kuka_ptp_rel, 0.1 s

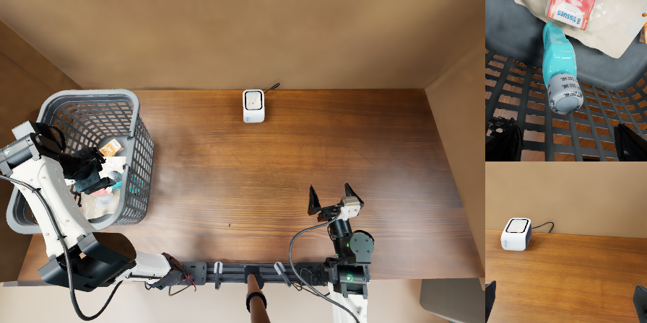R joints -3 2 -1 -1 -9 -1, 248 -239 184, 99 10 -5, 10 -99 0, 104. L joints 38 100 104 -88 10 -79, 281 432 240, 21 -7 -98, 88 45 16, 73. Camera 68 27 885, 36 1 -93, 0 -100 0

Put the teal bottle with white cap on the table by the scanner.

L: PTP_REL {A1 0.33, A2 1.32, A3 0.71, A4 -0.75, A5 0.50, A6 0.58}
L: GRIP(72.3)
